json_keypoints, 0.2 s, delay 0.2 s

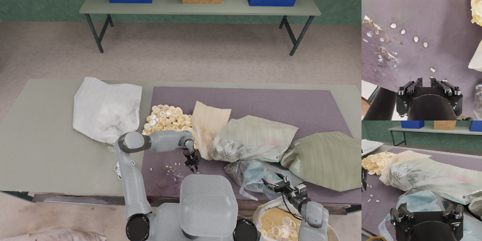R 295 -444 225, 74 31 -60, 39 -92 0, 88. L 366 -38 58, -33 -24 -91, 52 -85 4, 18. Camera -83 27 1350, 55 3 -84, 3 -100 -1
{"right": {"points": [206.7, -480.7, 297.2, 274.4, -393.9, 225.1, 316.4, -493.2, 225.7]}, "left": {"points": [405.1, -8.7, 167.7, 376.0, -54.0, 58.8, 356.0, -21.4, 57.3]}}

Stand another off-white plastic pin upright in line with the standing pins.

{"left": {"points": [407.5, -61.3, 144.0, 364.1, -94.2, 35.5, 353.1, -58.7, 35.5]}}
